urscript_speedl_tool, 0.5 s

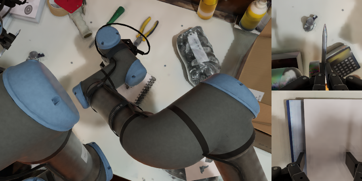R -61 1103 474, 8 100 -5, 84 -10 -53, 70. L -419 856 499, 0 100 0, 90 -1 -44, 4. Camera 1135, 0 93 37, 100 0 0

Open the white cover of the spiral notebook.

speedl(in_tool([-0.002, 0.015, 0.004, -0.05, 0.01, 0.00]), a=5) # right
rq_move(52) # right
speedl(in_tool([0.000, 0.000, 0.000, 0.00, 0.00, 0.00]), a=5) # left
rq_move(255) # left
